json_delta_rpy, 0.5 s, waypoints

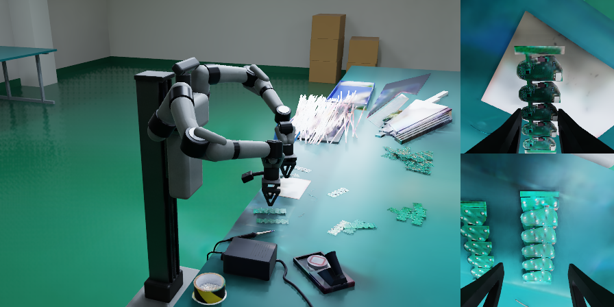R 418 -97 55, -1 0 -100, -28 96 0, 59. L 427 116 77, 2 -1 -100, -46 89 -2, 33. Base. Camera 800 -1645 819, -31 89 -34, 94 33 0

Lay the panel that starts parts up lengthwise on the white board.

{"right": {"position": {"x": 1.1, "y": -0.5, "z": -11.6}, "rotation": {"roll": 0.1, "pitch": -0.3, "yaw": 0.0}, "grip": 0.67}, "left": {"position": {"x": 2.4, "y": -16.8, "z": -15.6}, "rotation": {"roll": 1.1, "pitch": 0.9, "yaw": -20.7}, "grip": 0.00}, "base": {"forward": -0.4, "left": 0.1, "turn_left": 0.0}}
